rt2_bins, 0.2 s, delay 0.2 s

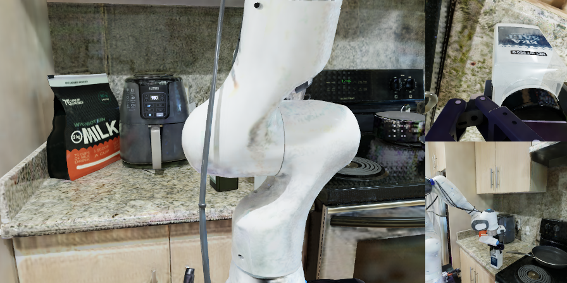R 425 -135 123, 25 9 -97, -35 94 0, 73. Camera -454 139 398, 96 -11 -25, -12 -99 0

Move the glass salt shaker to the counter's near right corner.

0 128 128 128 128 128 128 142
